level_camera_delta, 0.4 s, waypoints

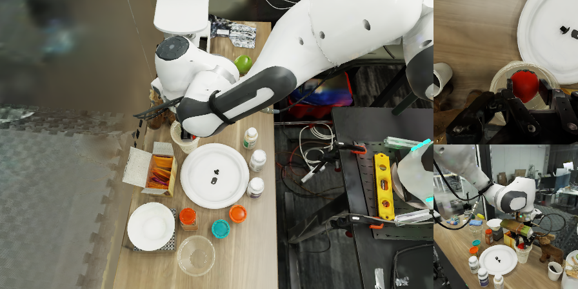R -85 745 416, 2 100 0, 2 0 -100, 37. Camera 854, 0 89 45, 100 0 0

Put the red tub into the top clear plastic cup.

R490513503501499502513
